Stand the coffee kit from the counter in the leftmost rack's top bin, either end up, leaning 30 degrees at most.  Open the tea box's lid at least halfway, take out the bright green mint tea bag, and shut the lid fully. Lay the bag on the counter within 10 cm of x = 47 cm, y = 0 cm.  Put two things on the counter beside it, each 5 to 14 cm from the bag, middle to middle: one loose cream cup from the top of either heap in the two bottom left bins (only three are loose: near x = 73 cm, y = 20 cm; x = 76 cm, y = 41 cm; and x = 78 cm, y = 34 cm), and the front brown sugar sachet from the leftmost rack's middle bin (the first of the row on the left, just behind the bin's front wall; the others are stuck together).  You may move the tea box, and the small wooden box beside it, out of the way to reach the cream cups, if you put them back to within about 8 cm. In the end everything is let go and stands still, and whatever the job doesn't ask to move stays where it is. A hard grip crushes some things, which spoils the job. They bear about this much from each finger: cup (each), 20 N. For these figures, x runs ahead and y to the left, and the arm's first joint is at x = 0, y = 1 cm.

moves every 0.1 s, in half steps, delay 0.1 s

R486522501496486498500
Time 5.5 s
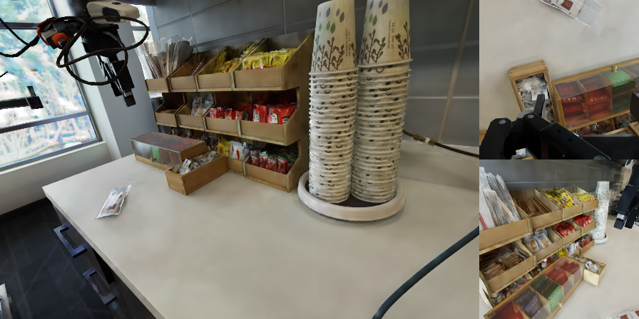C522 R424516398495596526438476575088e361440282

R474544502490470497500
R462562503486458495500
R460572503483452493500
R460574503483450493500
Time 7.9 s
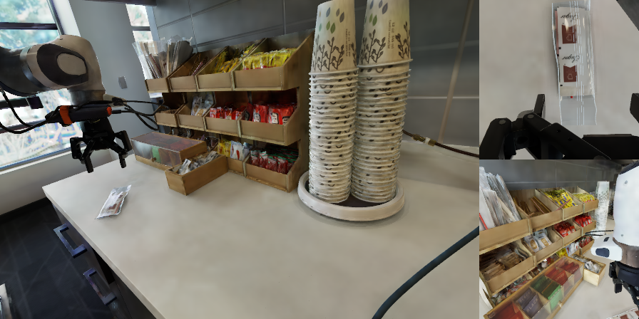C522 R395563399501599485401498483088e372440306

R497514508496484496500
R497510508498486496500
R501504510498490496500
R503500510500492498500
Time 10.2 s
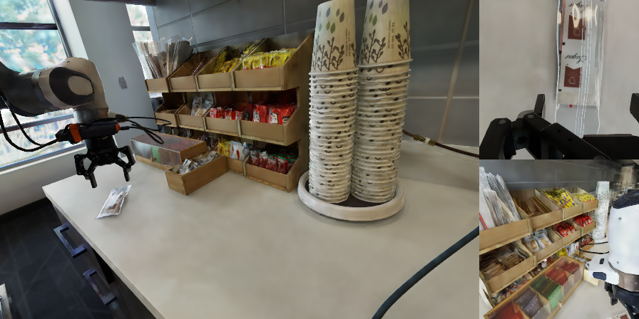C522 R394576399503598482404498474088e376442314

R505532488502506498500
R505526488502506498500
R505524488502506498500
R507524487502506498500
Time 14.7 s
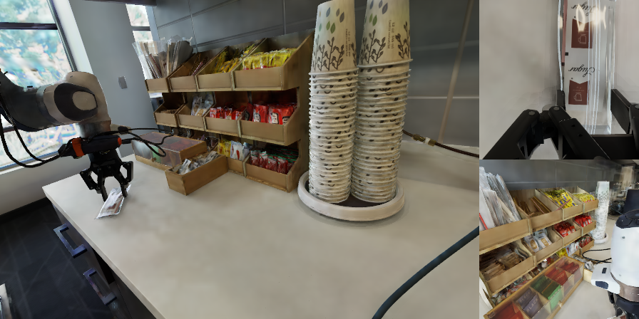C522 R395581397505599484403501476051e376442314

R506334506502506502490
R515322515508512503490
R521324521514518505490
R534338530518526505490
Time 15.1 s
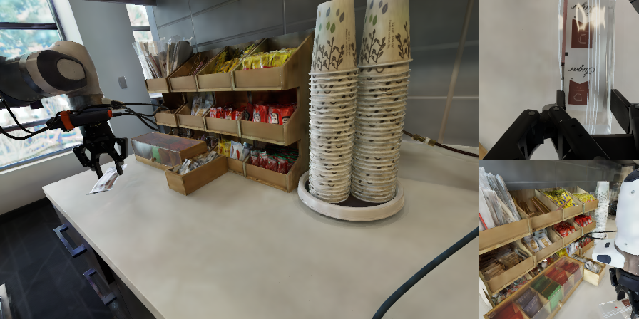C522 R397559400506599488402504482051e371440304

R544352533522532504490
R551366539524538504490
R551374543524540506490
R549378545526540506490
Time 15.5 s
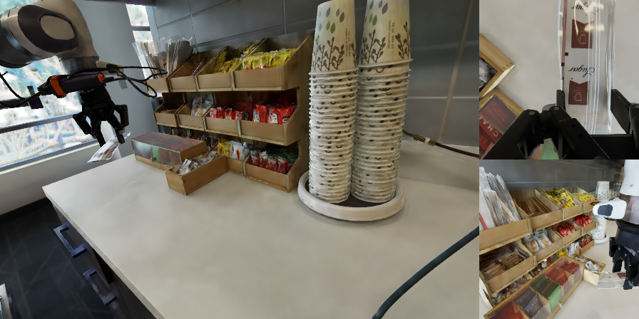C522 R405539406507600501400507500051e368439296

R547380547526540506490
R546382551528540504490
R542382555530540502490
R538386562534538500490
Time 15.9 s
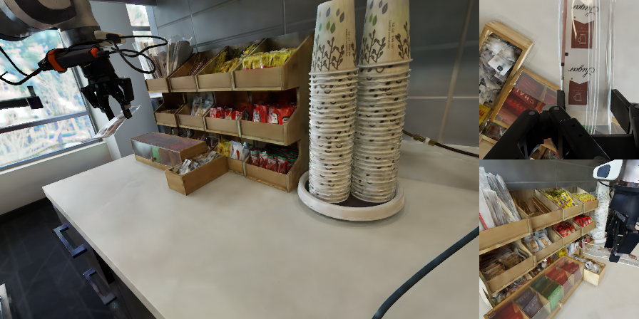C522 R412523414509599514402506521051e367439292

R535388568536536498490
R529394570536534496490
R525396572536532492490
R521402577537530487490
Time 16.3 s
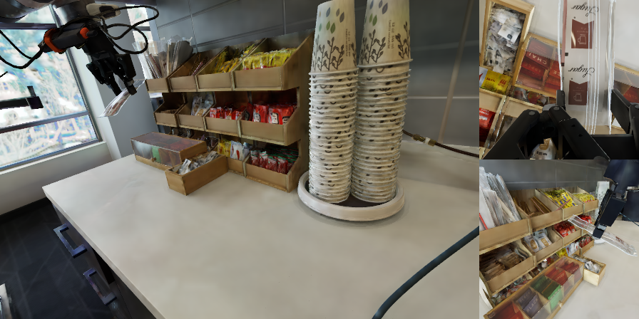C522 R415508424516594530408503539051e365439291

R519406577537528483490
R515412579537526481490
R513414579535524480490
R512416581535524478490
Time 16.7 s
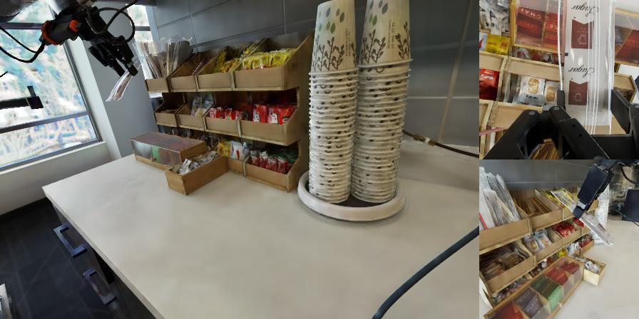C522 R415496436530584545415502552051e364439292

R512418585537524477490
R514420589537524477490
R516422593537524479490
R519444569525516486490
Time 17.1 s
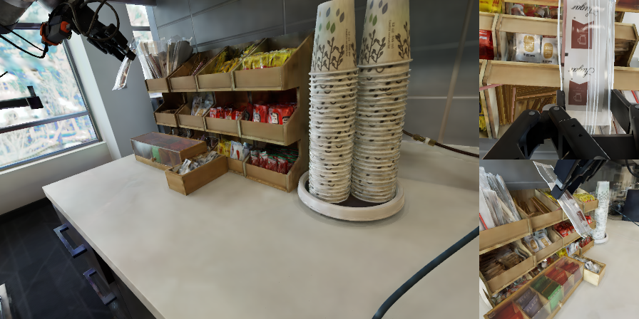C522 R414485447546569556422502562051e362439294

R523462547514510495490
R526476526506506498490
R527480516
R525482512
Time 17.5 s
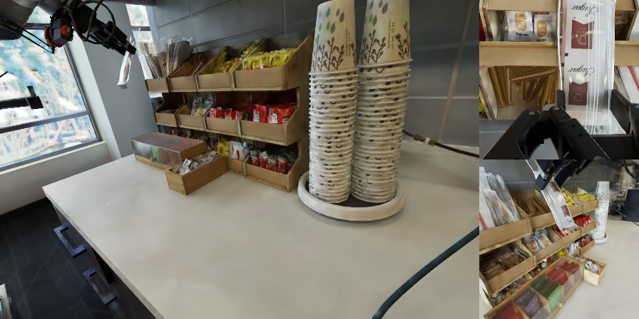C522 R414482451550564558424500565051e363439298

R523484510
R519488509
R513494507
R506498504
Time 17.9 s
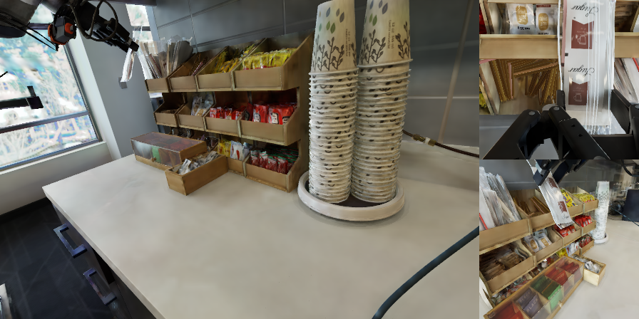C522 R416480453550563559425499566051e363439299

hold
hold
R500502494
R500500494
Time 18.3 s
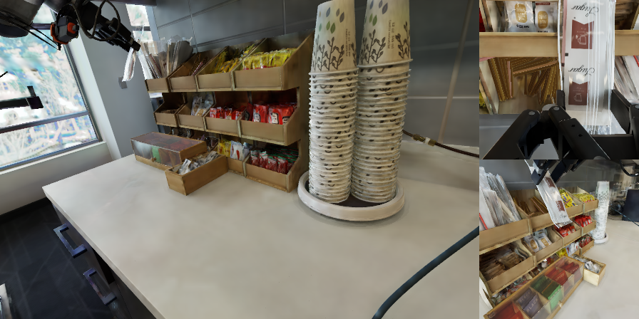C522 R416480453550564558425499566051e364439300

R500500494
R500500496
R500500496
hold
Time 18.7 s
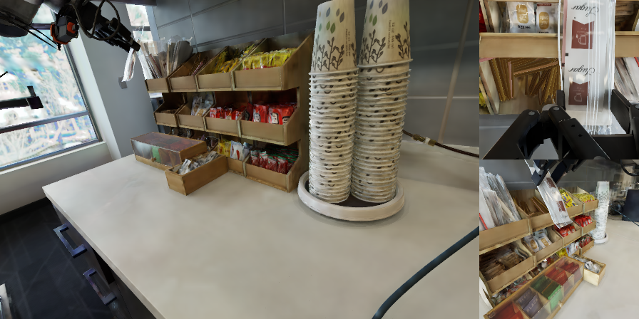C522 R417481453550564558425500566051e364439300

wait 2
R511484521511500491490
R525470544523500482490
R535458570532500476490
R538460586538498475490
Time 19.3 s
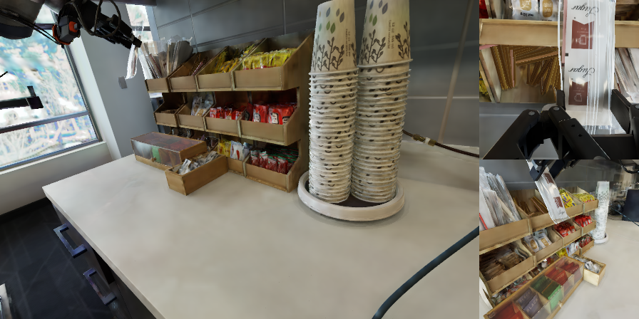C522 R420476456557555561425504566051e365439301

R525476574529496486490
R526484580528494492490
R528486588526494492490
R521488577522494497490
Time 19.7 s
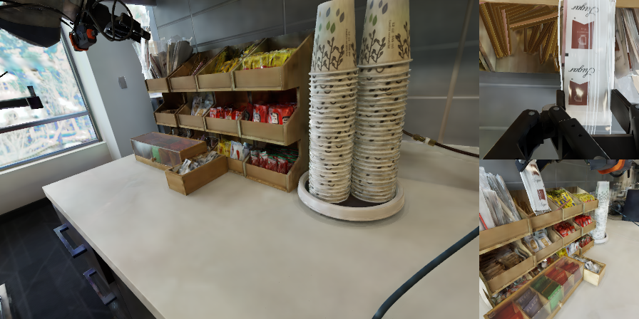C522 R425471464563539567426505567051e371440307

R526504582514494501490
R532514586510496505490
R530530580506496506490
R523548575507496508490
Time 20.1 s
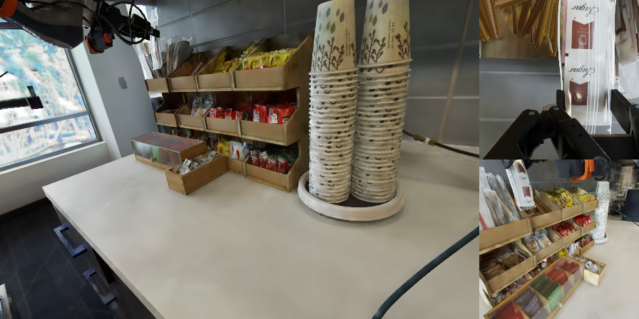C522 R431471473564534569426504567051e378442313

R508564556505496508490
R493568539505496508490
R484556525502496506490
R481552517502498506490
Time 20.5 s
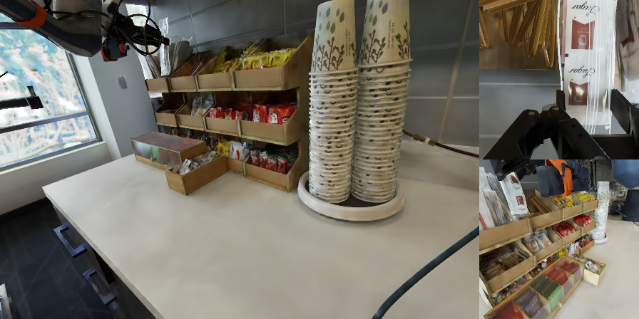C522 R434477478563533570425503566051e384445319

R483556513502498506490
R483562511501498508490
R485560509501496508490
R484564507499496508490
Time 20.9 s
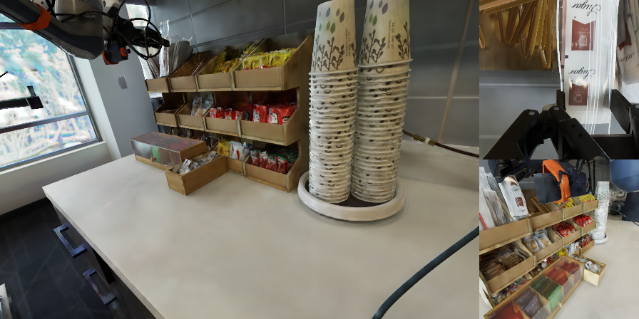C522 R434478479564531571425502566051e385445319

R484566505499498508490
R484568503499498508490
R484574503497498510490
R484574503497496510490
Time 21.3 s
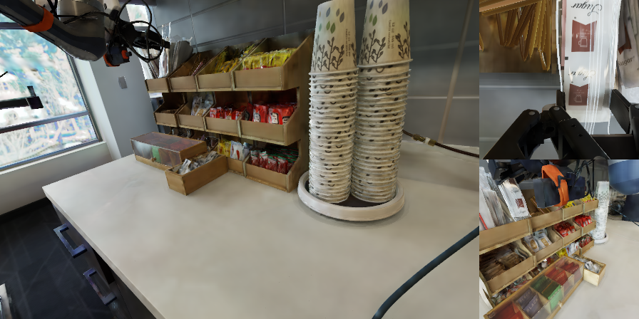C522 R434479479564530571425502567051e385445320

R482574501497496510490
R482572501495496510490
R482572501495496510490
R482572501495496510490
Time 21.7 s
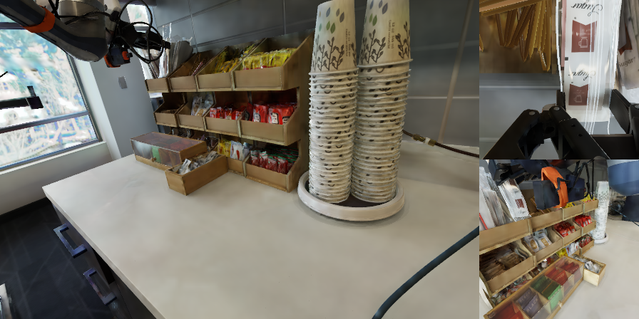C522 R434479479564530571425502567051e385445320

R482572501495496510490
R482570501495496510490
R480570499495496510490
R480570499495496510490
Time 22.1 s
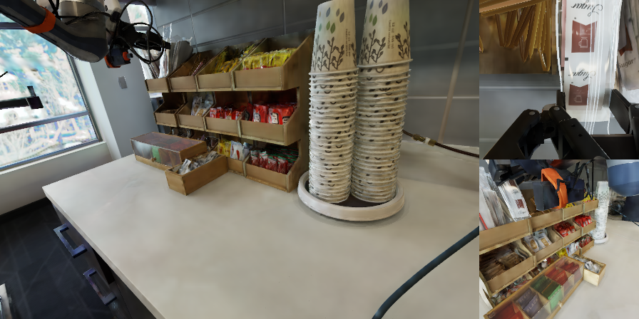C522 R434479479564529571425502567051e385446320

R480570499495496510490
R480568499495496510490
R480568499495496510490
R480568499495496510490
R480568499495496510490
R480568499495496510490
R480568499495496510490
R500500500500500500490
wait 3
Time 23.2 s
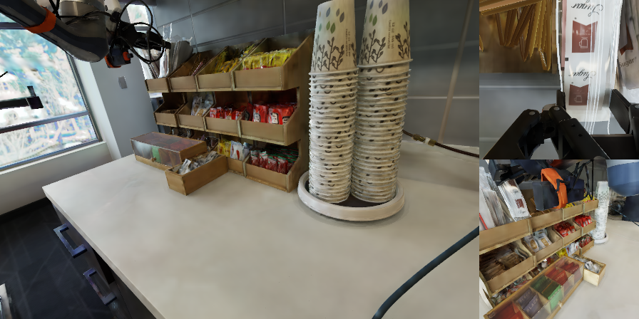C522 R434479480564529571426502567051e385446320

hold
hold
R498494500502498500490
R496484502506498500490
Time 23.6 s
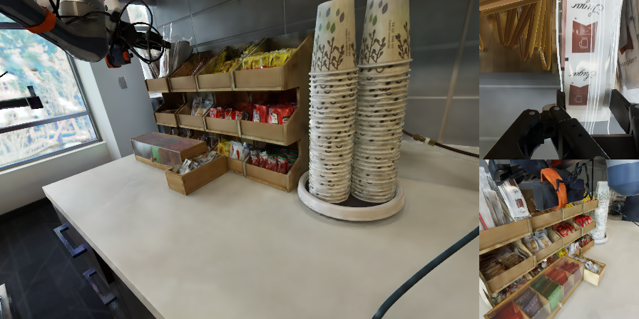C522 R434479480564529571426502567051e385446320

R490476505512496495490
R484468507519496489490
R479466511525498484490
R473466512527500480490
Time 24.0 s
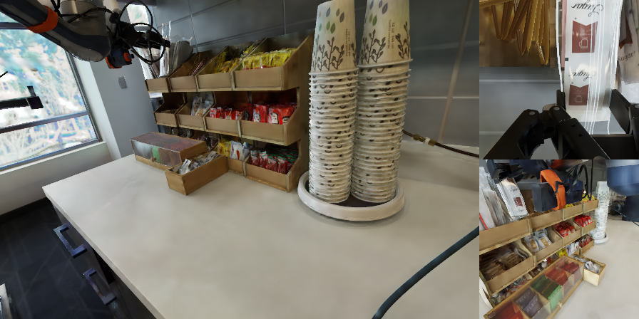C522 R434477481565521573425502566051e385446320

R476476508521500487490
R480484505514498493490
R490488501508498497490
R496490500
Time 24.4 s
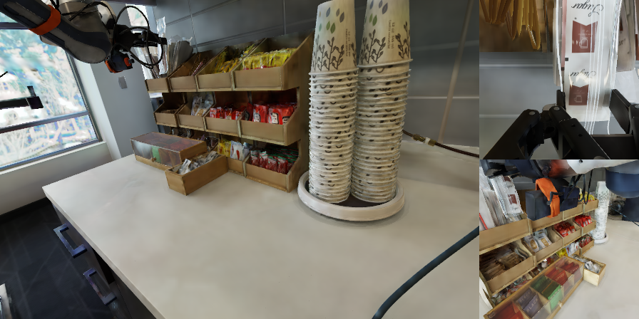C522 R431475482566512574425501566051e384445321

R496490498
R494492498
R494492498
R496492498
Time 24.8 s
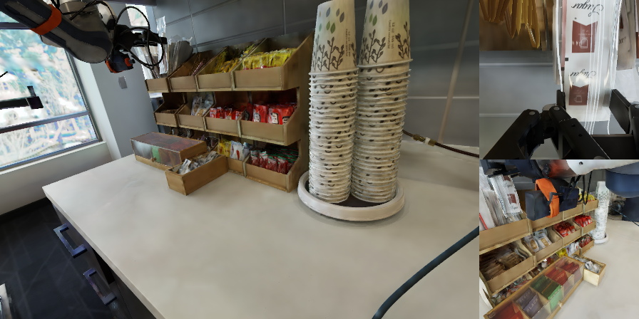C522 R431474482566511575425500566051e384445321

R496494498
R496494498
R496498498
hold
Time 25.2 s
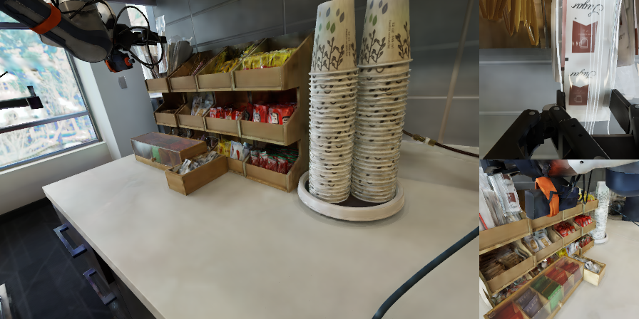C522 R431473482566510575425500566051e383445321

hold
hold
hold
hold
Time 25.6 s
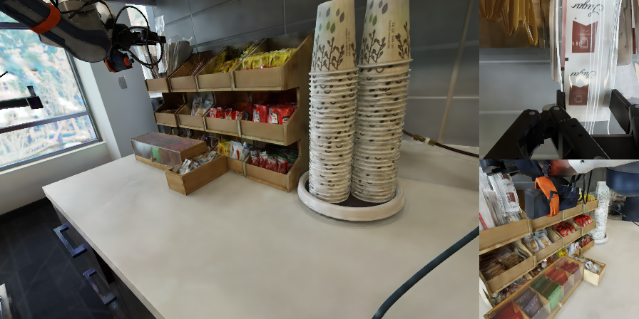C522 R430473482565510575425500566051e383445320

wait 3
R502516500
R504532500
R504546500
R504552502
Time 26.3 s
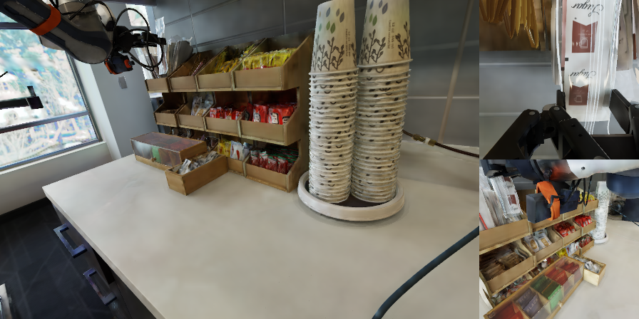C522 R431476481566510575425500566051e383445320

R504542504
R505538508
R503534508
R503534510
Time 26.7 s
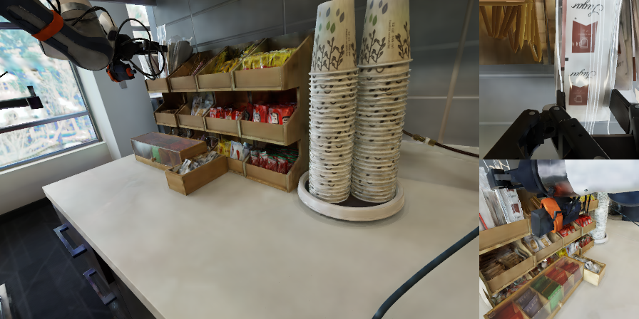C522 R431481480566510575425501566051e384445321

R503526510
R501526512
R501524512
R501526512
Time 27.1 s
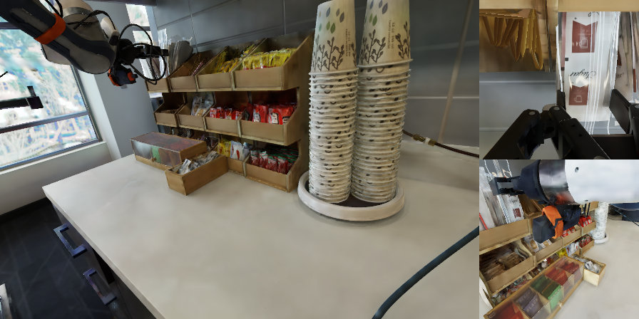C522 R431484480566510575425500566051e384446321

R499528512
R499526512
R499520512
R499514514
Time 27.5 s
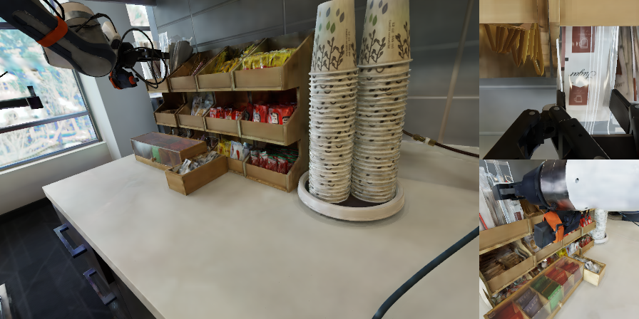C522 R431487480566510575425500566051e384446321

R497510514
R497508514
R497508514
R497508514
R499508512
R501504512
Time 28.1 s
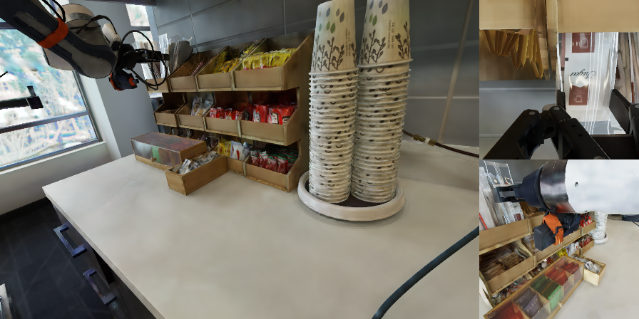C522 R431488480566510575425500566051e385446322

R503500510
R503500508
R502500506
hold
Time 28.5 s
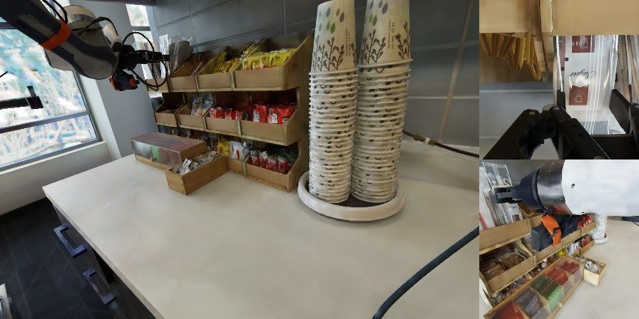C522 R431488481566510575425500566051e385447323

hold
hold
hold
R498500494498500500514
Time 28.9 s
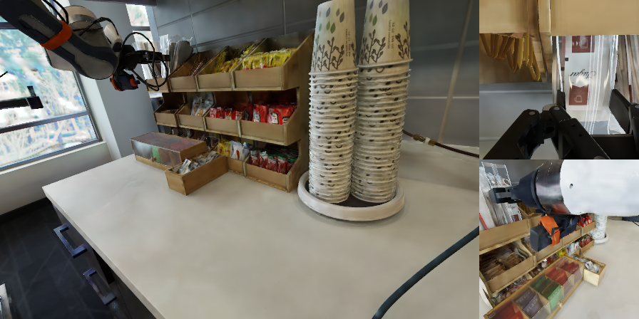C522 R431488482566510575425499566051e385447323

R493498490498500500514
R474496468498500500514
R454492445498500500508
R447492435
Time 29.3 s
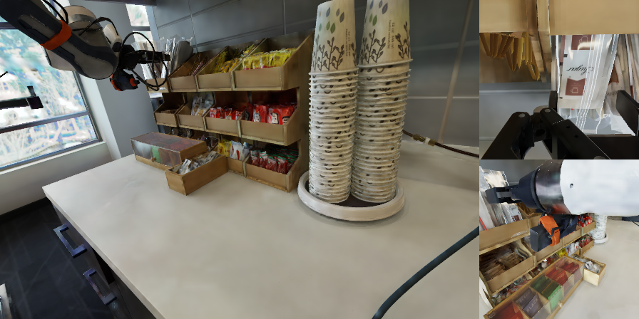C522 R430488481565510575425500566065e384446322

R432500420494502504500
R424508411491502509500
R426514415491502511500
R431534427481504517500
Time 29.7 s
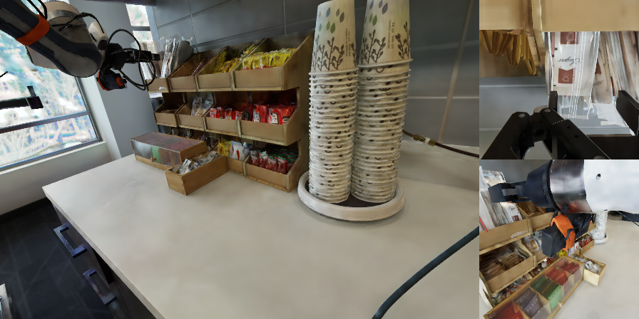C522 R420487475564513575424499565065e378443317

R436552440472506524500
R441574462464506529500
R444586480462504531500
R461570487471502522500
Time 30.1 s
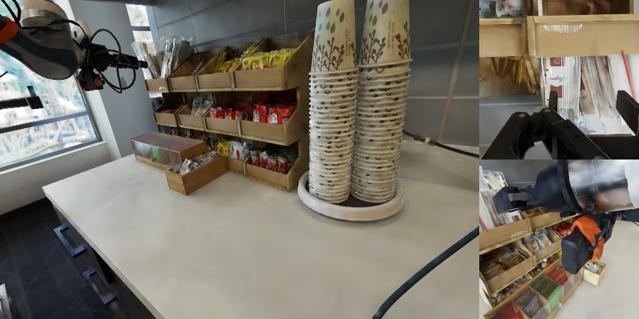C522 R411495470564532570426499567065e374442314

R472576502477500518500
R479586511479500515500
R481592519481502517500
R483574519485502513500
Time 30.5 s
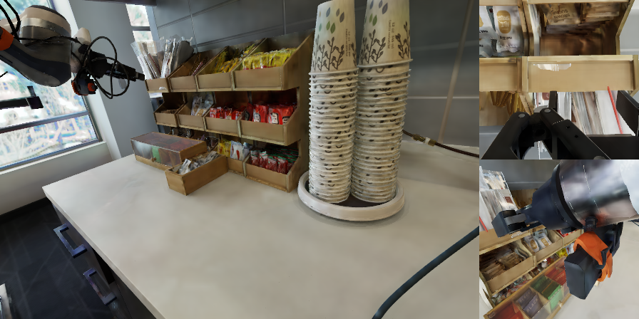C522 R407506471560543567426500567065e376443317

R489562521489502509500
R493550519492504507500
R495542516494504504500
R495536514
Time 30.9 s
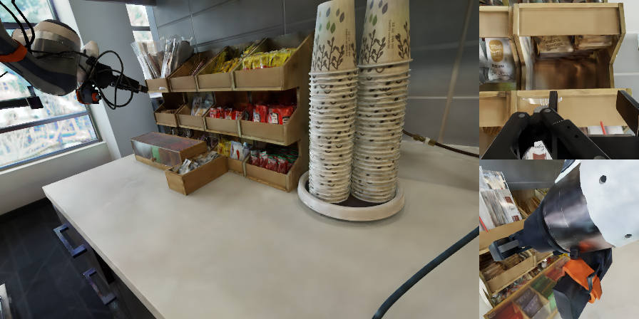C522 R406515474558549565426500567065e380445322

R497528514
R499522512
R499518510
R499516508
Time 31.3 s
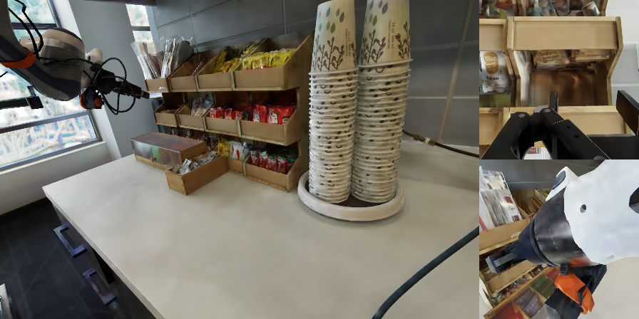C522 R406520476558550564425501567065e382447325

R498514506
R498514506500504502500
R500508504
hold
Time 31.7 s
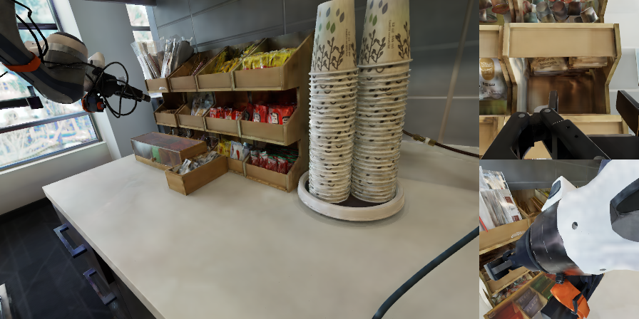C522 R405522477558551564425501566065e383448327

hold
R502496498
R500496496
R498498496
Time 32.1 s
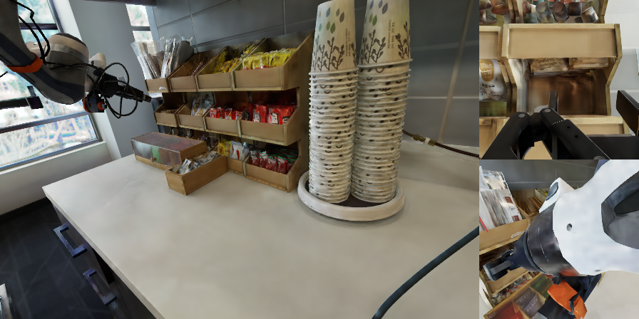C522 R406522477558550564426501567065e384449328

R498500496
R498500496
hold
hold
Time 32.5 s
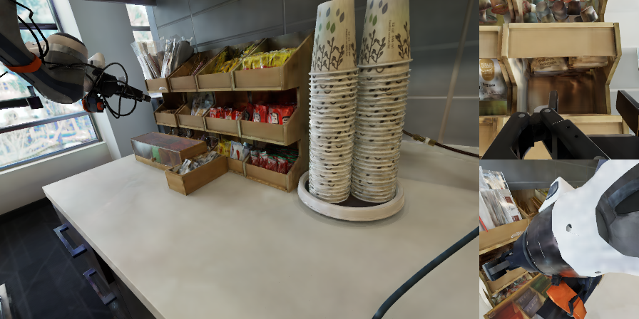C522 R406522477559550564426500568065e384449328

R502502496
R502502496
R502502496
R504506498491492493500
R506512502483484483500
R506518504474476476500
R508522505468472470500
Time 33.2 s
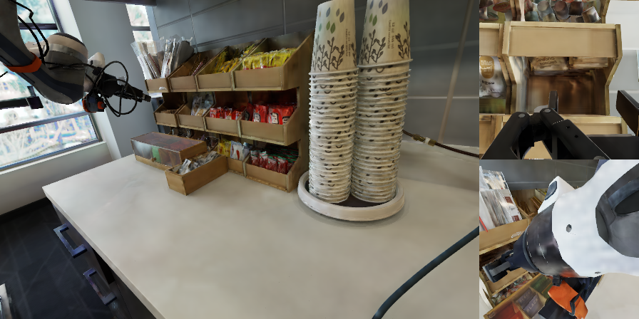C522 R406523477559551563424508564065e384449328

R509522509468470468500
R511522511468468468500
R511520513468468468500
R511518517468466468500
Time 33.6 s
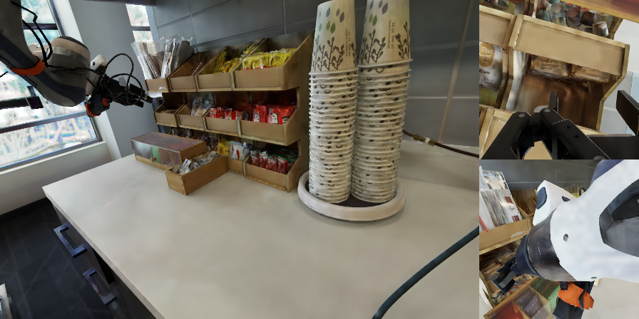C522 R407526477558552562419529552065e385449329

R509516521468466468500
R510516523468464468500
R508516524468464468500
R508518524468464470500
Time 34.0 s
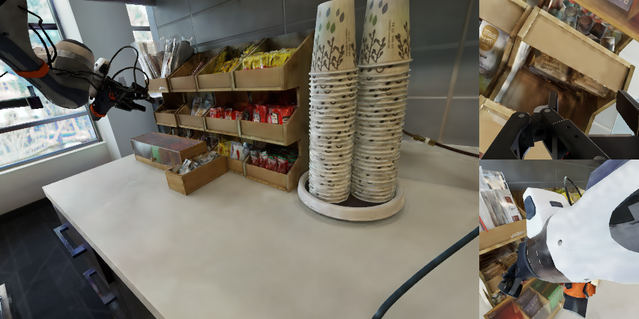C522 R408529477558554561419548534065e386451330

R508518526470464470500
R506518526470464470500
R506518526470464470500
R506516526470464468500
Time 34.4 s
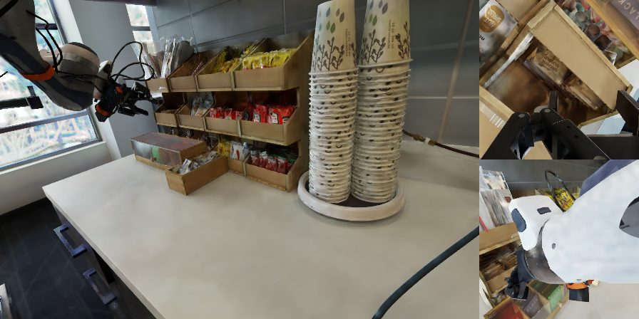C522 R409531478557555561424563514065e388452332

R506516526470464468500
R504516526470464468500
R504516528470464468500
R504516528470464468500
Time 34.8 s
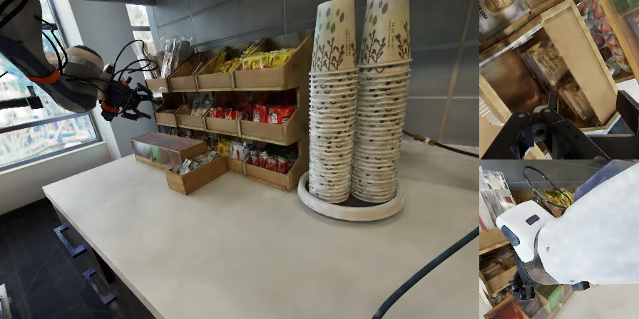C522 R411534479557557560434574493065e389453334

R504516528468464468500
R504518528468464468500
R506522530470464468500
R510526531470466470500
